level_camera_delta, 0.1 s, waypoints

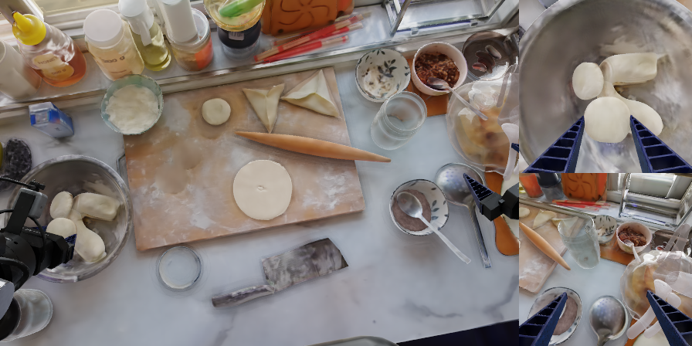R 407 836 212, -41 59 70, 86 -1 52, 103. L -384 947 100, 11 90 42, 97 0 -26, 58. Camera 1013, 0 97 22, 100 0 0

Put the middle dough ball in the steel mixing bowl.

L496508498500500500498
